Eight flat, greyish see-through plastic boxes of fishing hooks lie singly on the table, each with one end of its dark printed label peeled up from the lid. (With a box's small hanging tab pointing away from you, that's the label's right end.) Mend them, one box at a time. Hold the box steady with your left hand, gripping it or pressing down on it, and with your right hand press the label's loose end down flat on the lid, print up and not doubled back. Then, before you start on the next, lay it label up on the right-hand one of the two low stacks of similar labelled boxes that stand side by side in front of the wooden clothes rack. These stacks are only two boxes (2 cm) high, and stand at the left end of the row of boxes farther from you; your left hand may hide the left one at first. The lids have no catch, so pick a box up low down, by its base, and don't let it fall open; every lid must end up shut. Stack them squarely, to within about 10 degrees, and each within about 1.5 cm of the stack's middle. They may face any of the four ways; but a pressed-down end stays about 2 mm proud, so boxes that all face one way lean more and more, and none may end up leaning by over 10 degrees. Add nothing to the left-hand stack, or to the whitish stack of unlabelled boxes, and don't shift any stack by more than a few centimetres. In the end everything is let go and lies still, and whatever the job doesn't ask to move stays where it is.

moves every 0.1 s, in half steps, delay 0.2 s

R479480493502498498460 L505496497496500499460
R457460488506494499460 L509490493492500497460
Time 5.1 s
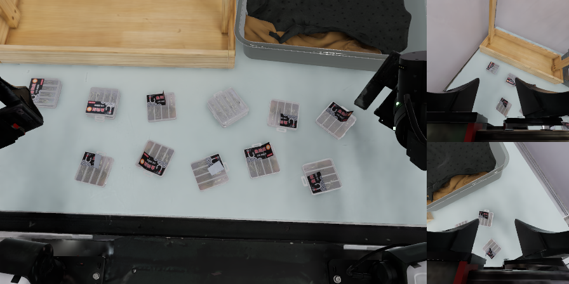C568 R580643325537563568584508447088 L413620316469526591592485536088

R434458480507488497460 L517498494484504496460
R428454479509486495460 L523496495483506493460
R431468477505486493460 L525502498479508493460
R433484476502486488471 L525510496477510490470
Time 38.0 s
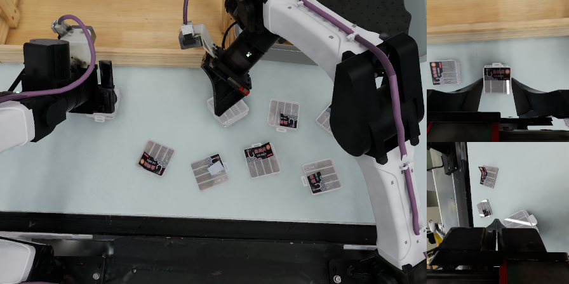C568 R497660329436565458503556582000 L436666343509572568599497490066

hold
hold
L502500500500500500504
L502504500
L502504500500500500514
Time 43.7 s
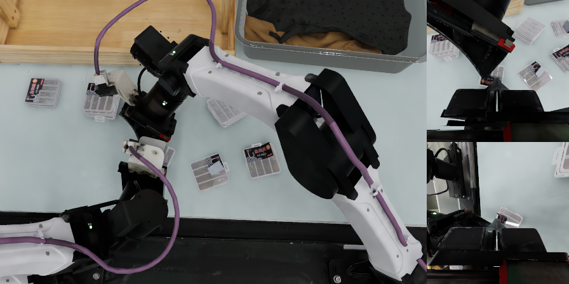C568 R461666308437565458503556583000 L470668306520540590597506476000

R504498503
R504498503
hold
hold
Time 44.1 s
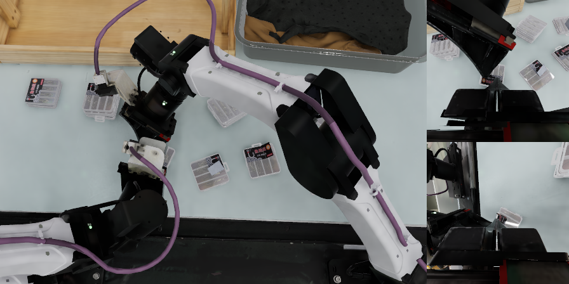C568 R461666308437565458503556583000 L470668306519540589597507476000

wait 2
R500502498 L502508500
R498508498 L504518499
R498514498 L501524494
R498518500 L501524492499502496500
R498522502 L500516490499502496500
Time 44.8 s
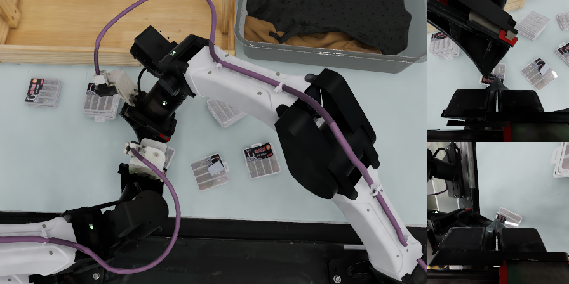C568 R462666308437566458503556583000 L469671305518542589596510475000

R498524502 L492524485494504501500
R483516506 L489532480489506506500
R469506507502502502500 L485540478486508510500
R457510514 L483546475484508514500
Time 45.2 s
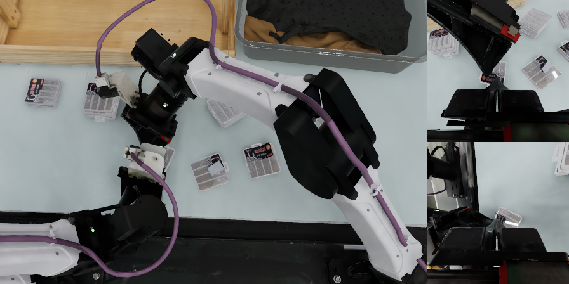C568 R462668308437566458503556583000 L469671305519540590597509476000

R454514513505502507500 L482550473483510516500
R468522511506502503500 L481546477483508516500
R485532508505502497500 L483542479486506514500
R495536509505502495500 L483546477483508516500
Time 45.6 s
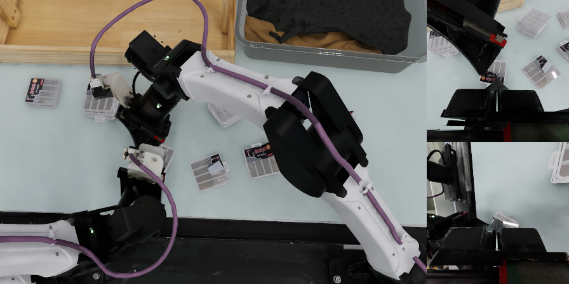C568 R458671309437566459504555583000 L469671305519539590597508476000

R499538510505502493500 L482550475483508518500
R493502509506502499500 L481546477483508516500
R489472508506500503500 L483542477484508514500
R483442508505500509500 L485540480484508514500
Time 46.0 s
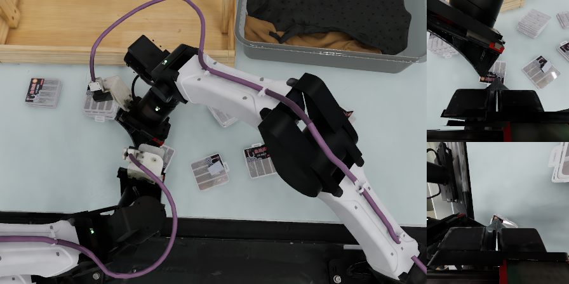C568 R458673309438567459505555583000 L469671305519539590597508476000

R483434508504500511500 L485538480486508514500
R505420509504498511500 L489534482486506510500
R529406508503498509500 L490528484489504508500
R541394510503498509500 L492524487489504506500
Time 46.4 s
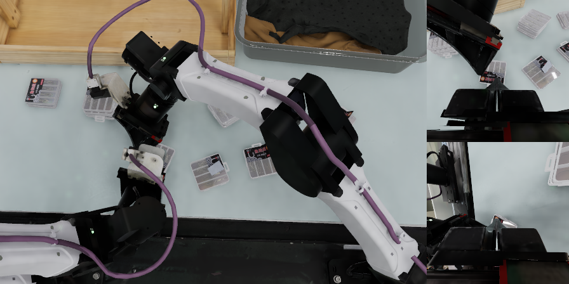C568 R457671310438567460505555584000 L469671305519539590597508476000

R547378523507498509500 L508490499494502499500
R555380535509500509500 L525456512499500494500
R568400534504502499500 L525446512499500494500
R576414532503502490500 L526436512500500490500
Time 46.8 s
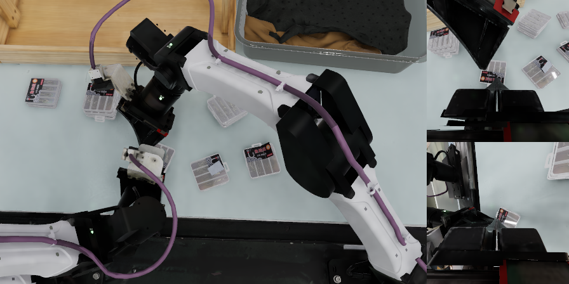C568 R463661311438568460505554584000 L468671304519540590597509476000

R583434527500502484500 L514452516484508498540
R589452524497502479500 L501470522469516505540
R598476521492502474500 L497486534454520509540
R600492521490502470500 L497502532448528510540
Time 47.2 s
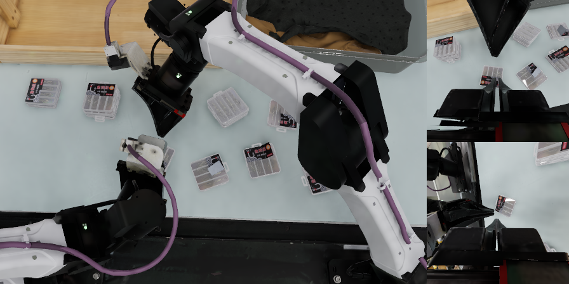C568 R472654316441571461510554583000 L470663306520540589597505475022

R602500523490502470500 L505528519442534511540
R598508521490502470500 L511542506442536509533
R575508513491500476500 L519536493455532505510
R563514510492500483500 L522534485472524500505
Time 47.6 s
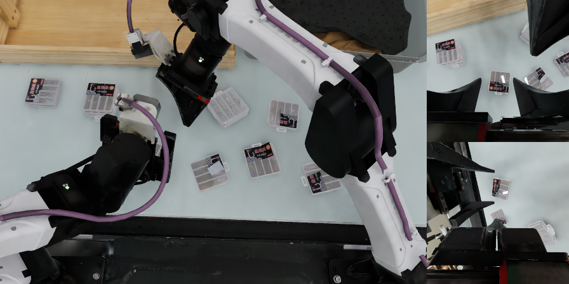C568 R485652320449576460518555582000 L466663314521560577596504471080

R551520508496500489500 L522526487487518494500
R547526507495500491500 L519524497493510493500
R545526507495500491500 L514524500497506491500
R528516514 L516518502499504492500
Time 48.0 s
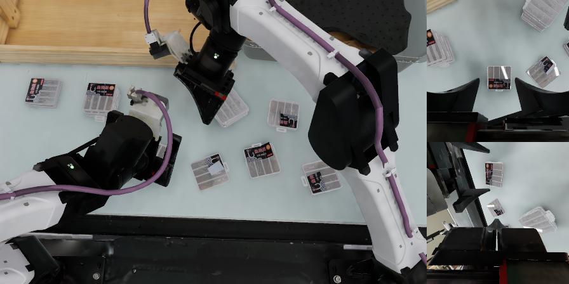C568 R493655321456579458524556579000 L466669312525572565592503462087

R514514514504498501500 L517508507503504490500
R509518509 L519502511504504488500
R504522511504500503500 L517500511504502488500
R504516511 L517498511501502490500
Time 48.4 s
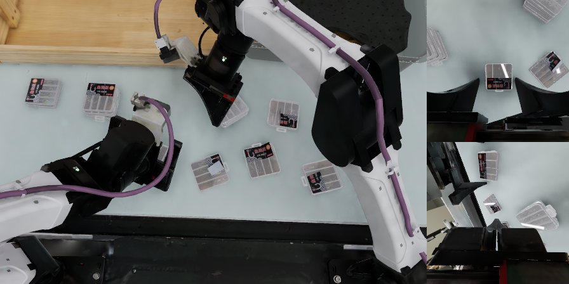C568 R497658322458580457526556579000 L466673310525574563592503461087

R501512508501500504500 L514498512503500492500
R497506504499502504500 L510498512503498492500
R498506500 L510498512503498492500
R498504500 L510496512503498492500
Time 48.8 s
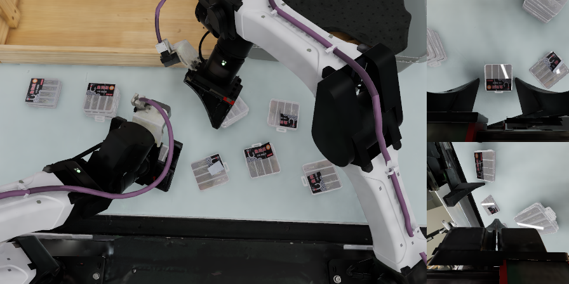C568 R496661322457580457525556579000 L466674311525573563592502461087

L511496510503498492500
R498496502 L511496510503498492500
R498496500 L509496509503498492500
R498494500 L508496511503498492500
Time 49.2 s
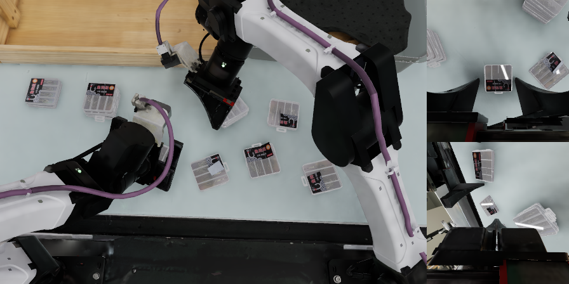C568 R496662322457580457525556579000 L467674311526573564592502461087

R498494500 L507496509501498494500
R498494498 L507496505
R498494498 L504498503
R498496500 L504498503
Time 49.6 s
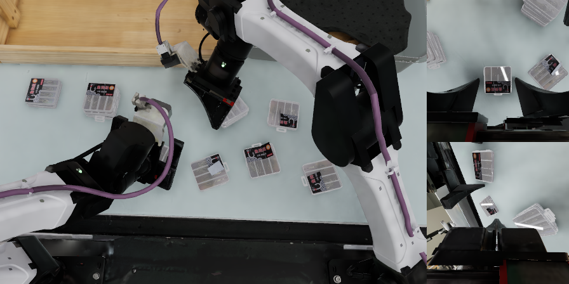C568 R496662322457580457525556579000 L467674312526572565592501461087

R500496500 L504498503
L504498501
L504498501
L504496501
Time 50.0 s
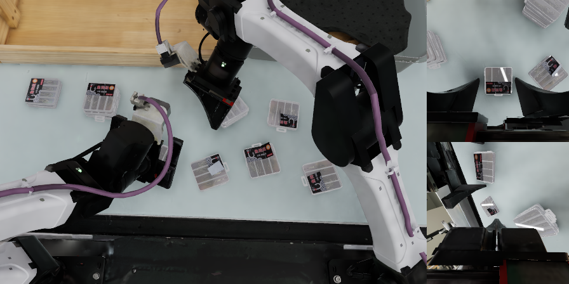C568 R496662322456579457525556579000 L467674312526571565592501462087

L504496501
L502496500
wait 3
L502494500502500500466
L502492502502500500466
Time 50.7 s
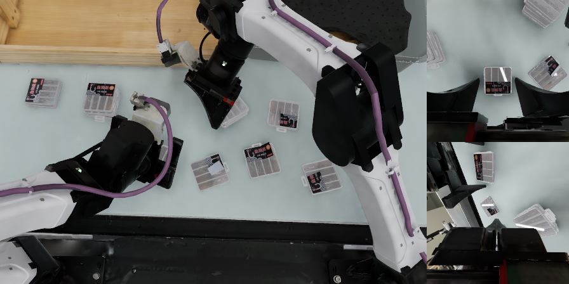C568 R496662322456579457525557578000 L467674312527572565592500462087

L502488502502500500475
L501484504502500498487
L505452507505500497487
L508422511507500495487
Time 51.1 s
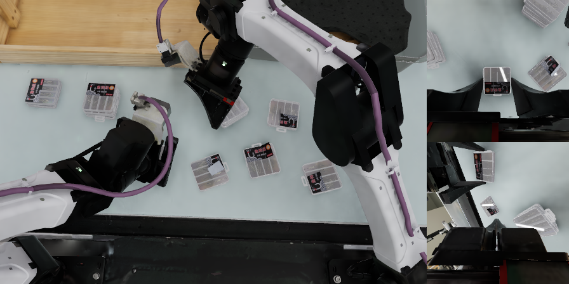C568 R496662322456579457525557578000 L467674312526572564592500462066

L504398517507498493490
L493396519505496495490
L469420520498494498490
L450442523493490503490
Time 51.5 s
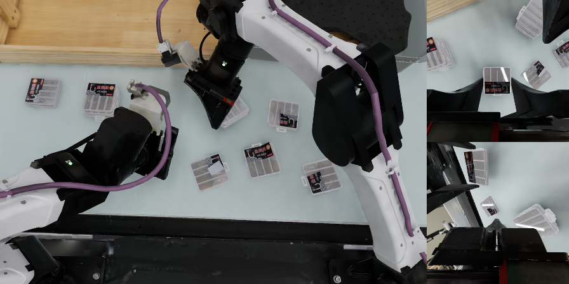C568 R496662322456579457525557578000 L470661315530568567592497462066

L439464531491490503490
L437470539493490503490
L441476546496492501490
L444480552496492501490
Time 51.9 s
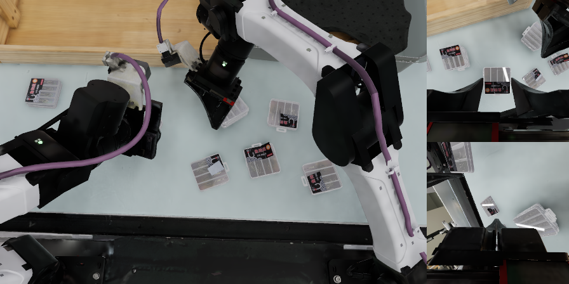C568 R496662322456579457525557578000 L462654320524570567595496470066

L449482559500494500490
L450486563500494498490
L449484567505494497490
L452480576509494495490
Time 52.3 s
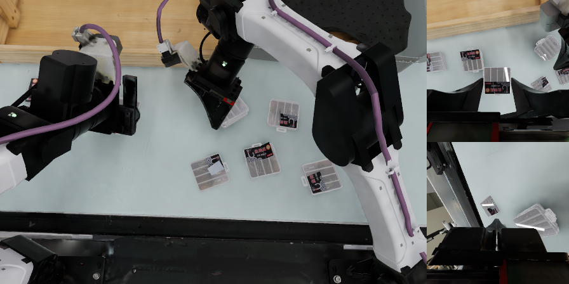C568 R496662322456579457525557578000 L451651329517572567598494481066

L471480560511500496490
L471486560511500496490
L466490564511498496490
L461502569510496498490
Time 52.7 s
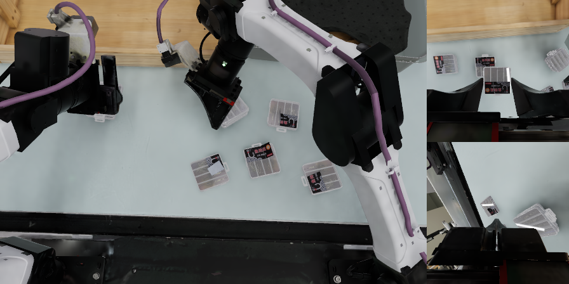C568 R496662322456579457525557578000 L443652336514573567599492487066

L459510569512496498490
L478506551512502500490
L493508533512506500490
L503508521510506500490
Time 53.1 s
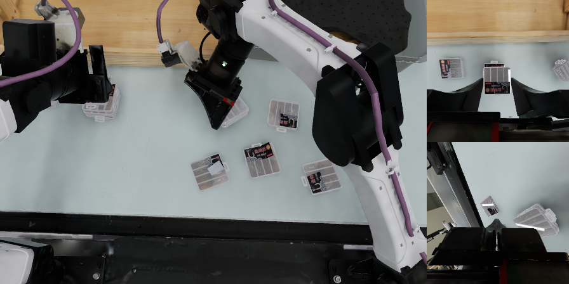C568 R496662322456579457525557578000 L437655343512573567599491493066

L504514513508506499490
L501524504504506501490
L500532498
L499532494
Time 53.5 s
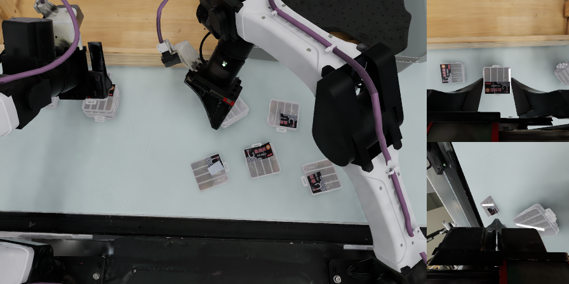C568 R496662322456579457525557578000 L436656345512571569599491492066

L499530496
L499526496502504502490
L498522500
L498520500502502502490
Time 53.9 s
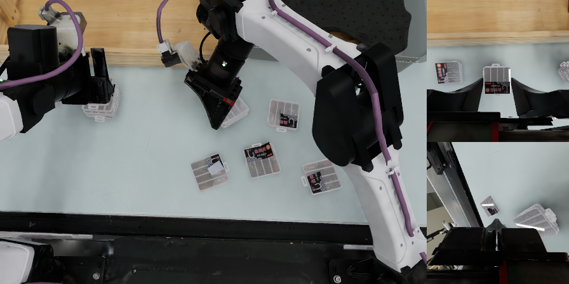C568 R496662322456579457525557578000 L436660344513572568599491491066

L496520499504500503490
L496516499
L496514499
L496512501
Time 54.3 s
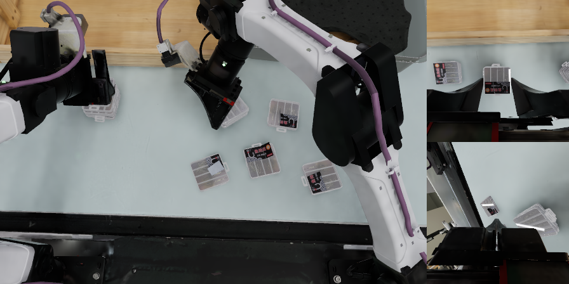C568 R496662322456579457525557578000 L436661344513572568599491491066

L496512499
L496512499
L496510497
L496504501
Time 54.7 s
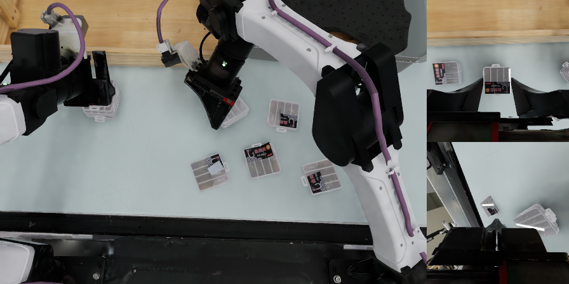C568 R496662322456579457525557578000 L436662344513572568599491491066

hold
hold
hold
hold
